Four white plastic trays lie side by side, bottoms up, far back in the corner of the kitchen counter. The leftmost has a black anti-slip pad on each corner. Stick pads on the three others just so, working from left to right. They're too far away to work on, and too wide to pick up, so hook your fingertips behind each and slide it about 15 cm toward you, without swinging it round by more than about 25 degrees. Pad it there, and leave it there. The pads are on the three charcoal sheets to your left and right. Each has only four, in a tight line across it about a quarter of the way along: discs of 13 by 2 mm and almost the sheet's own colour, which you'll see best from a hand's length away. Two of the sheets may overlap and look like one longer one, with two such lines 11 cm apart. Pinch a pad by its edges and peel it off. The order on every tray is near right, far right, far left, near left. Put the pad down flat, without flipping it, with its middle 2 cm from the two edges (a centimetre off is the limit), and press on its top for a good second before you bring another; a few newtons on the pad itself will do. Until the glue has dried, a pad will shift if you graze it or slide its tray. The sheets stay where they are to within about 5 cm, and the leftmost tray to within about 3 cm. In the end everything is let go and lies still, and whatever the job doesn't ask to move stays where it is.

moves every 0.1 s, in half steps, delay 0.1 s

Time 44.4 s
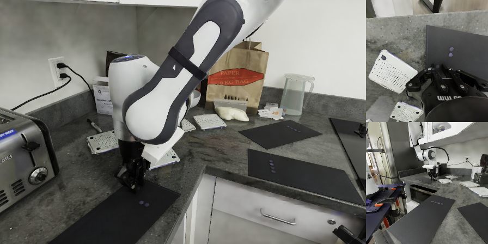C527 R472609363499600500458500409028e555468327

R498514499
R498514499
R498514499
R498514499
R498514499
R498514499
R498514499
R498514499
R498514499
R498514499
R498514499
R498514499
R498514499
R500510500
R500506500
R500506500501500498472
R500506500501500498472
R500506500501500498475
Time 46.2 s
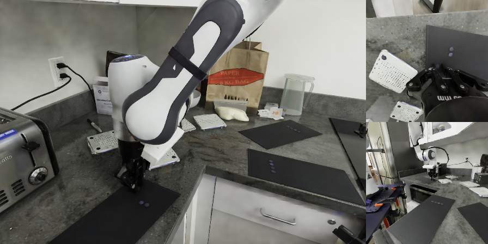C527 R472609363500600501458500409015e554468327

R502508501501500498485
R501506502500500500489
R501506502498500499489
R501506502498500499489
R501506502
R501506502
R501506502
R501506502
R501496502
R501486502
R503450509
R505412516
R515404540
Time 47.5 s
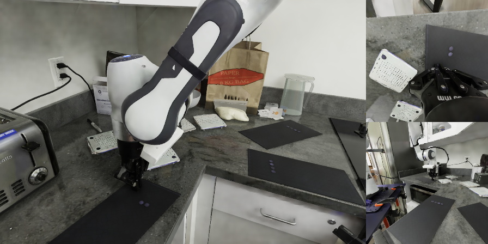C527 R471607364499600501457501410011e555467326

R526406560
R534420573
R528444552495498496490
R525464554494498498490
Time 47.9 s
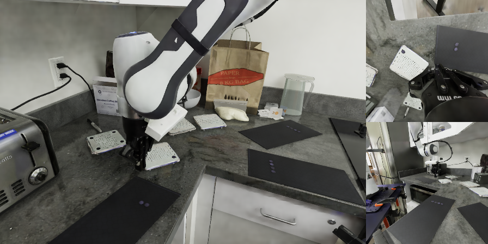C527 R474598374499600503456503410011e558464325

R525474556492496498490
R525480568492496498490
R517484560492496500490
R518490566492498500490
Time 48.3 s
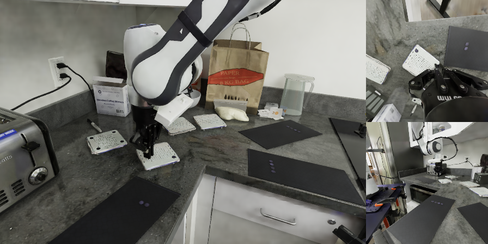C527 R478595383500600504457504410011e561464327

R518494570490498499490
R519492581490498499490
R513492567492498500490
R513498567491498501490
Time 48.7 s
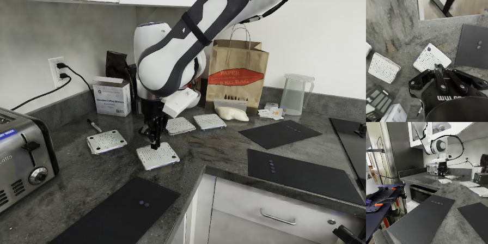C527 R483595396501600504456504410011e562468331

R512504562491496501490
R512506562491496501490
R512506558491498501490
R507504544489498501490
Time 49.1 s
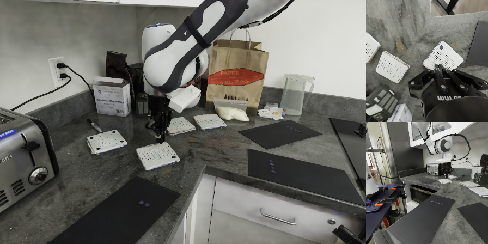C527 R485596405501600505457504410011e563472334

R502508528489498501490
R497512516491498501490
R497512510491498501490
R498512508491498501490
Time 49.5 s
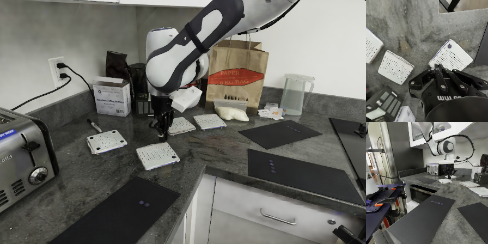C527 R487600409501600504456503410011e563476336

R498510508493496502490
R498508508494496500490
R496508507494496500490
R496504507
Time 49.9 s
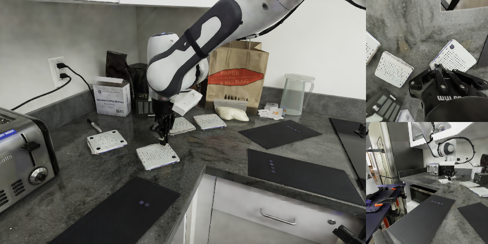C527 R487603410501600502457502410011e563479338

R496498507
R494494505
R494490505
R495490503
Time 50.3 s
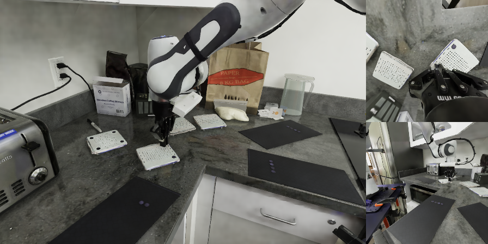C527 R487604411501600502457502410011e562480338

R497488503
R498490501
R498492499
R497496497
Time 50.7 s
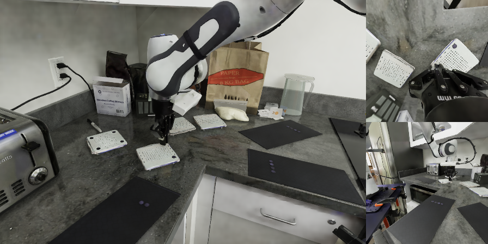C527 R487603412501600501458502409011e562480338

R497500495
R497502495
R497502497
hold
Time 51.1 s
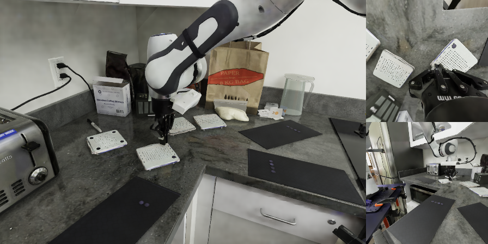C527 R487603411501600500458501409011e562480338

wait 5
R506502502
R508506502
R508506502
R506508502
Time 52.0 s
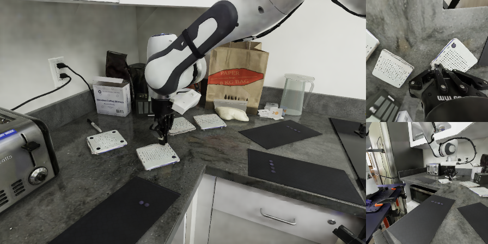C527 R487603411501600500458500409011e562480338

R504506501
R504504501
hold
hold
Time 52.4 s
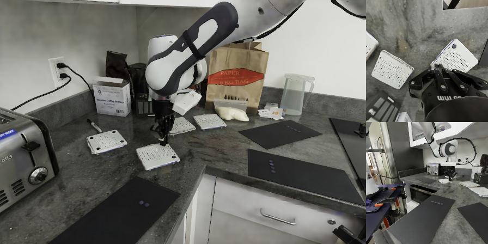C527 R487604411501600500458500409011e562481339

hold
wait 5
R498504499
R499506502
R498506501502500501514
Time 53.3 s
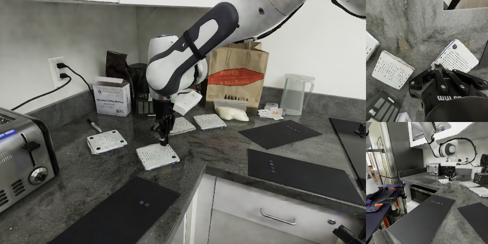C527 R487604411501600500458500409011e562481339

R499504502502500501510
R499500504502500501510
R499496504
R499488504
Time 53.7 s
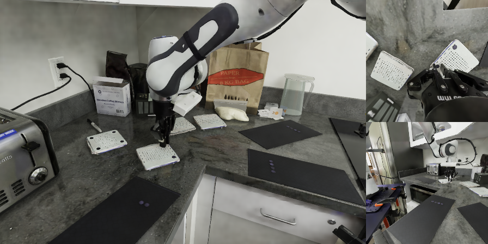C527 R487604411501600499458500409021e562481339

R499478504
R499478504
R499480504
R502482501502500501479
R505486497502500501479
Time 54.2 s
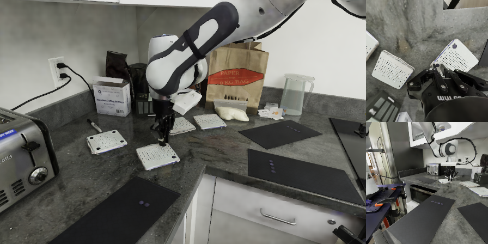C527 R487604411500600500458500409019e562481339

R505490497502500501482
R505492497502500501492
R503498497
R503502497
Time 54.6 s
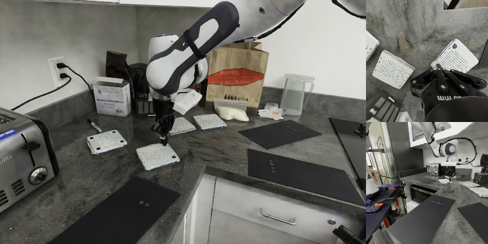C527 R487603411500600500458500409000e563481339

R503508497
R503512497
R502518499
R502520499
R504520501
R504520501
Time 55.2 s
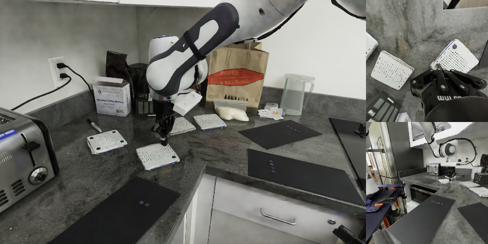C527 R487604411500600499458500409000e563480339

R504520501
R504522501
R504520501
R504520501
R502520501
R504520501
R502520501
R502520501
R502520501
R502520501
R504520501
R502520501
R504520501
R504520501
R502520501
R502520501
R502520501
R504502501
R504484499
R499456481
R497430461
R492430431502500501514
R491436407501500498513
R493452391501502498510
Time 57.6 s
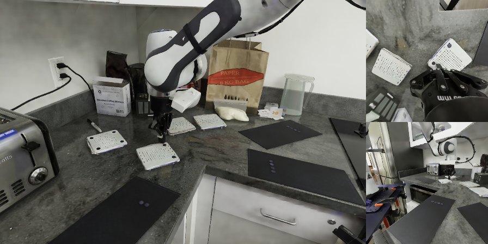C527 R484598406499600500460500408012e563476336

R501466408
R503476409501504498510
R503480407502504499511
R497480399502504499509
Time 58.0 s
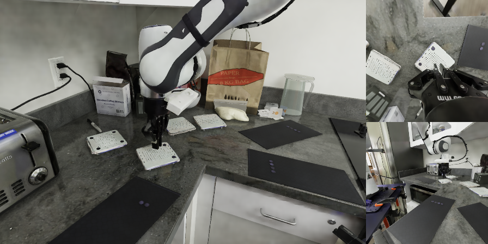C527 R482597394499600499461499408024e563469332

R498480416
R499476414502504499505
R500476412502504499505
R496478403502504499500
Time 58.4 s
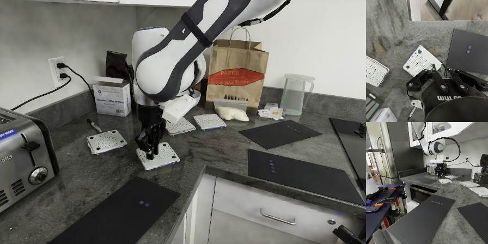C527 R480597382499600499461498408029e563465328

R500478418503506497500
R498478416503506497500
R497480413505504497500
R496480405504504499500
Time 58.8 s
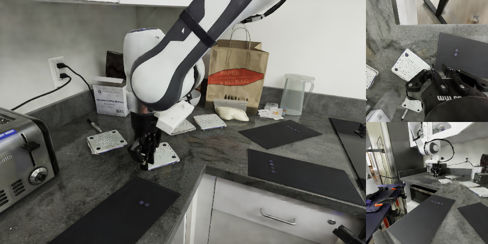C527 R478597369499600498461498408029e561462324

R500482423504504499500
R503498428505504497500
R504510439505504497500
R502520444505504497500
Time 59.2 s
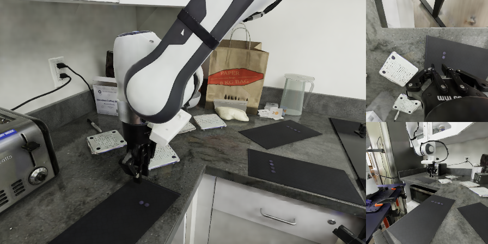C527 R476598358499600498462497408029e560459321

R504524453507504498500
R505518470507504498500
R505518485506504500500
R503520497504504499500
